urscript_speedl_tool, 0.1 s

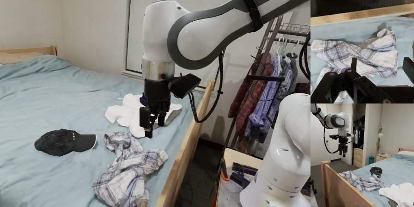R 34 293 453, 7 100 -2, -48 2 -87, 74. Camera 695, 5 41 91, 99 -11 0

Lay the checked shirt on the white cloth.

speedl(in_tool([-0.070, -0.038, 0.011, -0.02, -0.06, 0.00]), a=5)
rq_move(41)
